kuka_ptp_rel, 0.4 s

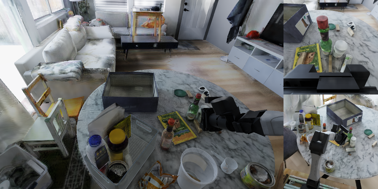R joints -4 114 74 -6 24 22, 482 -90 60, 60 -45 -66, -59 -80 1, 30. Camera 378 444 583, 57 -55 -62, -66 -75 5

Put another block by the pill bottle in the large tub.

PTP_REL {A1 -0.51, A2 2.71, A3 0.00, A4 1.99, A5 -0.61, A6 -0.41}
GRIP(30.5)
